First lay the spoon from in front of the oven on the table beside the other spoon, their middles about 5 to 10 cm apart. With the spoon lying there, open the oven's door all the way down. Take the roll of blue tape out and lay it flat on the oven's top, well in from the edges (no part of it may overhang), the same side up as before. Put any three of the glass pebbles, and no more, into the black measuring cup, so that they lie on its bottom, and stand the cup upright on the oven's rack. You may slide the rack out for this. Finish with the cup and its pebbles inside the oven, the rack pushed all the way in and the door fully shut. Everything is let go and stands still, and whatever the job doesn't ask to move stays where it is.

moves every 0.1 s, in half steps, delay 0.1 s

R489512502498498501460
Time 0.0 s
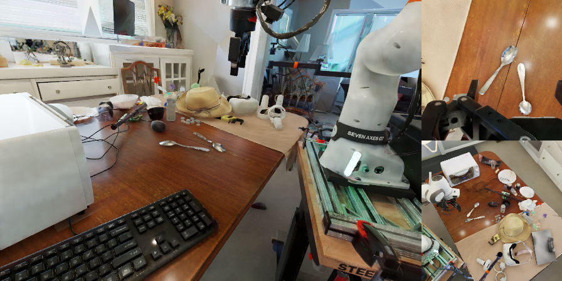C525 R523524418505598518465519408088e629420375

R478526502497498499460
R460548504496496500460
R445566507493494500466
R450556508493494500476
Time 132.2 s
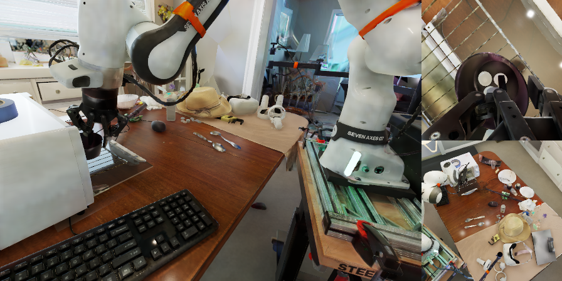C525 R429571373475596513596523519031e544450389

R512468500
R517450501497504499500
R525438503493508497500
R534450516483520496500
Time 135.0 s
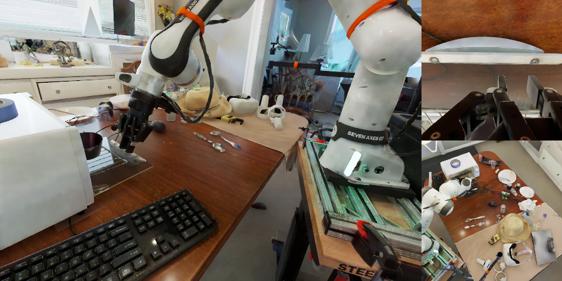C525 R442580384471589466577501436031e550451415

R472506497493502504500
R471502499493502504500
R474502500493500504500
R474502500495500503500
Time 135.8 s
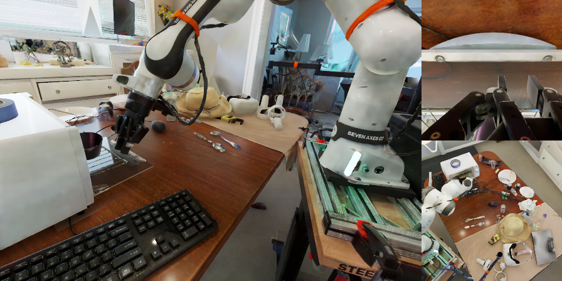C525 R438581384468588464576500435031e548454416

R503498498
R505496497
R506496498
R506498498
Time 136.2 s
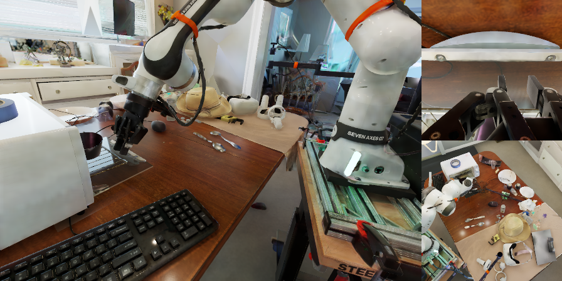C525 R438582383468587463577500436031e548455416

R506498501
R504498502
R504496502
R504496502
R504496502
R497496495
R491498489
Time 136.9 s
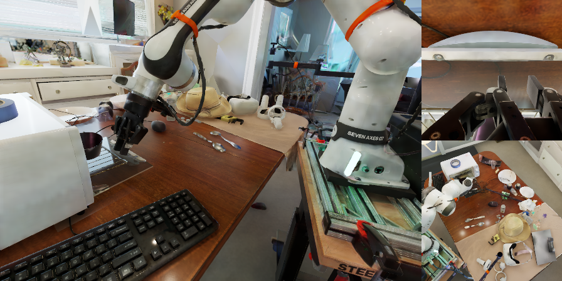C525 R438582383469587463577500436031e548455416

R477500472
R465500461
R450502444
R438506433
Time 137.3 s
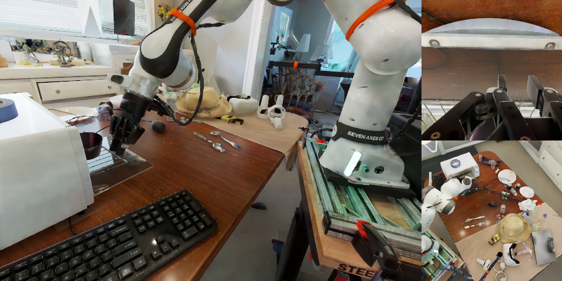C525 R436580379469587463578501437031e546455414

R438510437
R429512427
R423512421
R424512423
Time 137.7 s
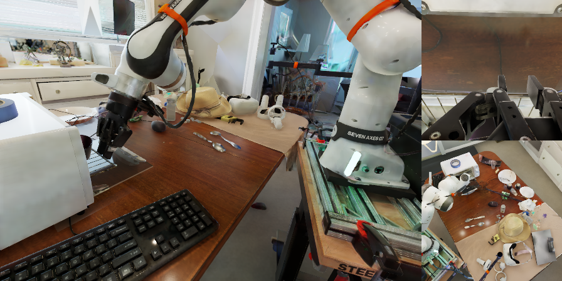C525 R430580372470588464578500437031e543457408

R437512438
R444512446
R449512454
R451512458
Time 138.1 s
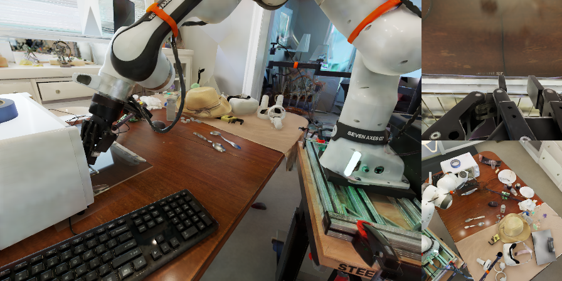C525 R424580364470588463578500437031e539460403

R454512461
R456512464
R461512468
R462512470
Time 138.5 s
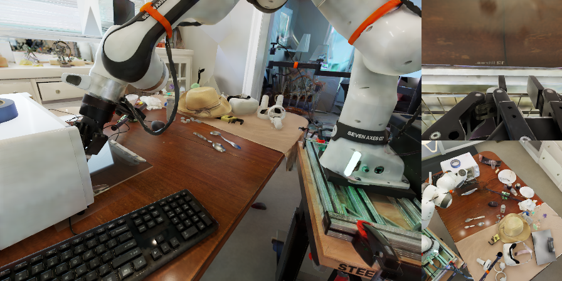C525 R421579360471588463578499437031e537462400

R466516472
R467518474
R475524480
R484530489
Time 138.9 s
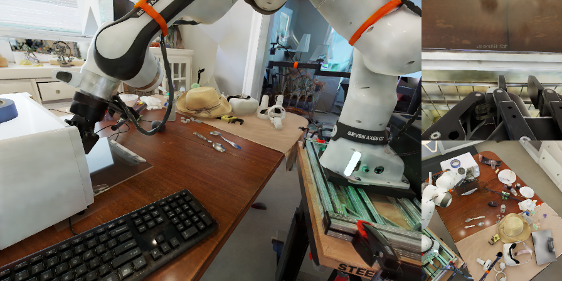C525 R417577356469587462578500437031e536464398

R488534496
R490534499
R494534502
R500534504
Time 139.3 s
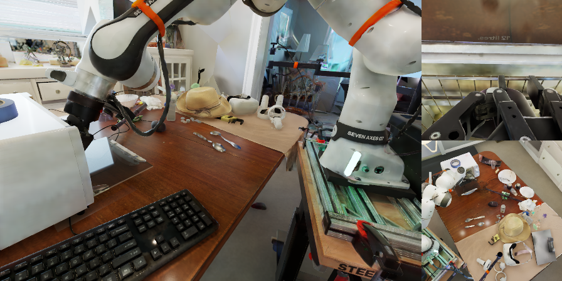C525 R415577355469587462577500436031e536465397

R504534507
R506528510
R504514514
R504504517
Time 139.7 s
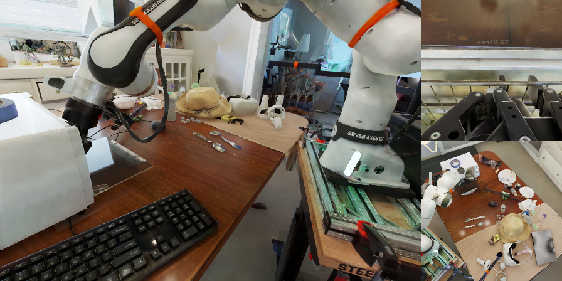C525 R415581354469587462577499437031e534468397

R504500517
R505500516
R505500516
R506498513
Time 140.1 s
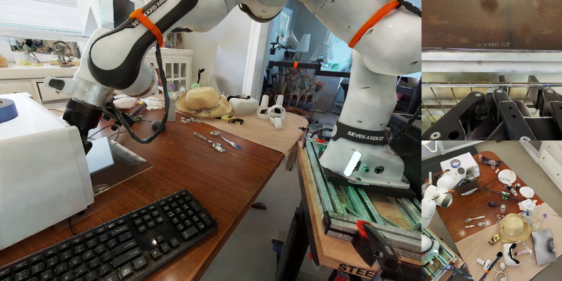C525 R415581354470588462577500436031e534468397

R505498511
R505498511
R505498511
R505498511
R505498511
R505498511
R505498511
R505498511
R505498511
R506492510
R509486506
R515470512
R522454519
R533442536
R545432552
R552446562
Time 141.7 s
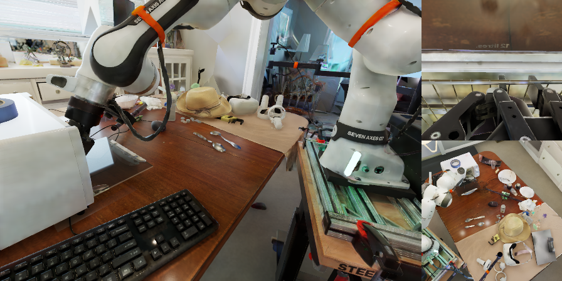C525 R416579356470588463577500436031e535466398

R553464564
R550482556
R535484532
R522490498496494505500
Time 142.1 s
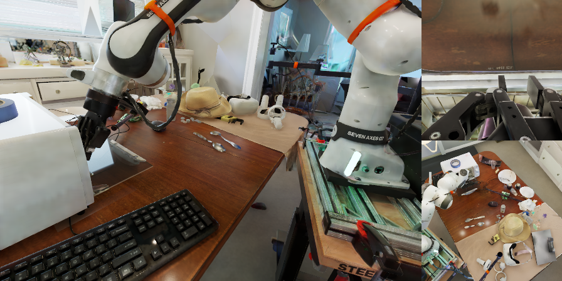C525 R422578368470589465575499434031e539461403

R513490473497494507500
R505492463497494507500
R501494464495494508500
R497496466495494508500
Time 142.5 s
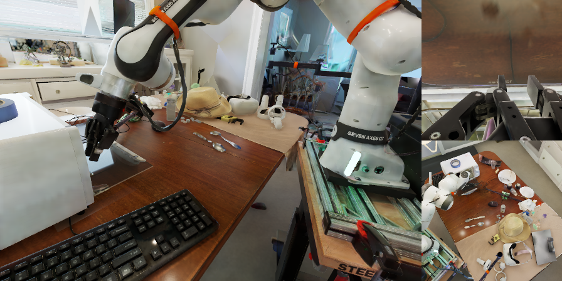C525 R424580370471589465575499433031e540460405

R493498467495494508500
R491500468495492508500
R489498469497492507500
R488492470497494507500
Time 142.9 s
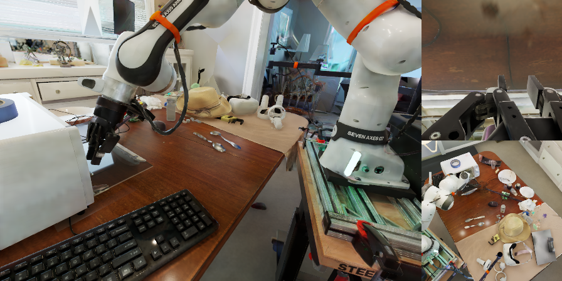C525 R425583369471589465575499433031e539461405

R485484469497494507500
R483480470495494508500
R483480470497494507500
R483480470497494507500
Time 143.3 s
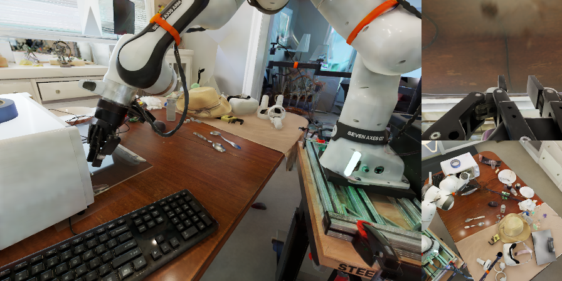C525 R425584369471589465575498434031e539462405

R486482474497494507500
R488486481496496505500
R495494492
R497498499
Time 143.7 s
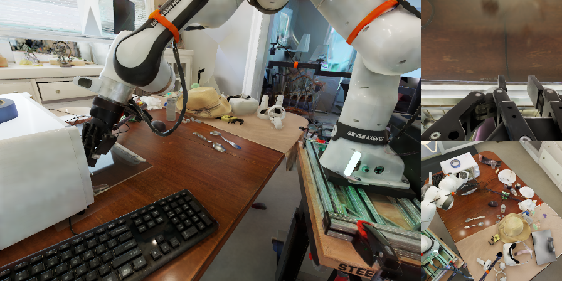C525 R424582365469588464577500436031e539462405

hold
hold
hold
hold
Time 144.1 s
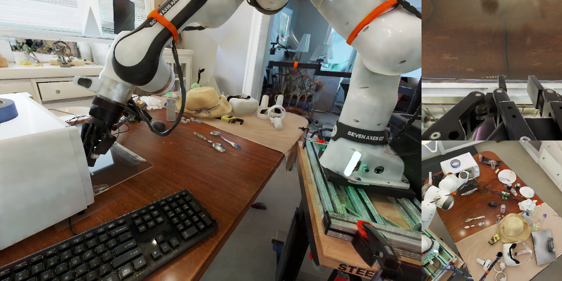C525 R423582365469588463577500436031e539462405

hold
hold
hold
hold
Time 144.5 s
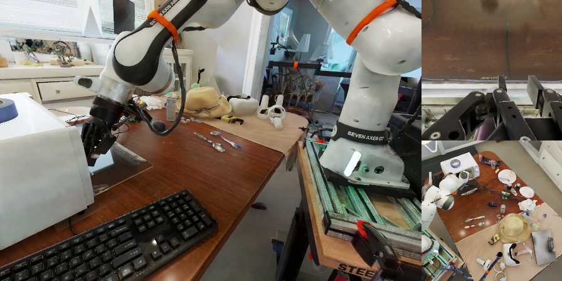C525 R423582366469587462577500436031e539462405

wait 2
R500502496
R495502492
R490502485
R483502480
R476502473
R472502468
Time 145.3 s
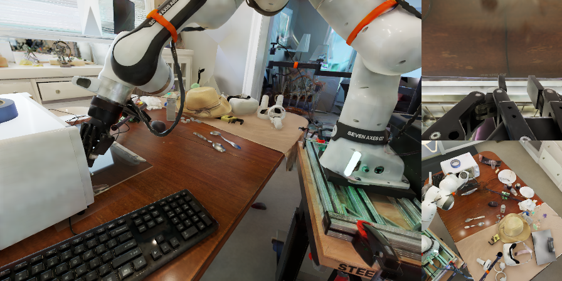C525 R422581364469587462577499436031e538463405

R477504475
R478504476
R476500473
R474496471
